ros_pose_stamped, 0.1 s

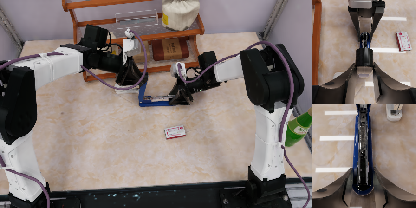R 378 -93 25, 1 92 -40, 100 -2 -2, 34. L 382 13 147, 1 -92 -40, -100 -3 3, 28. Camera -128 -8 745, 56 -3 -83, -6 -100 0
right_pose: {position: {x: 0.3776, y: -0.0933, z: 0.0248}, orientation: {x: -0.601, y: -0.581, z: -0.385, w: 0.391}}
right_gripper: {position: 0.0336}
left_pose: {position: {x: 0.3817, y: 0.0133, z: 0.1468}, orientation: {x: 0.605, y: -0.577, z: 0.383, w: 0.393}}
left_gripper: {position: 0.0278}

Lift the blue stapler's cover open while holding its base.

right_pose: {position: {x: 0.3752, y: -0.0923, z: 0.0237}, orientation: {x: -0.597, y: -0.581, z: -0.385, w: 0.398}}
right_gripper: {position: 0.0000}
left_pose: {position: {x: 0.3755, y: 0.0775, z: 0.1382}, orientation: {x: 0.595, y: -0.583, z: 0.384, w: 0.398}}
left_gripper: {position: 0.0218}
